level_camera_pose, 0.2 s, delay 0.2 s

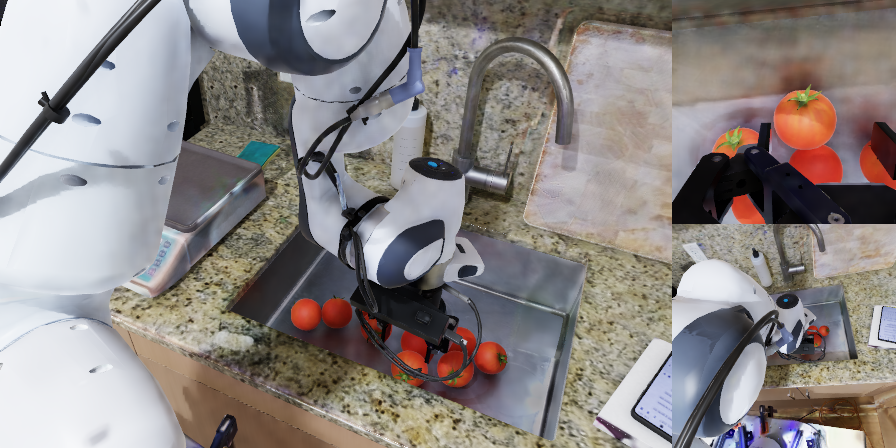R 117 722 565, -2 100 -3, -85 0 53, 74. Camera 825, 0 63 77, 100 0 0
R529680391498600497415500553074

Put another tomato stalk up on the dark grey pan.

R532682393500600500416500554073
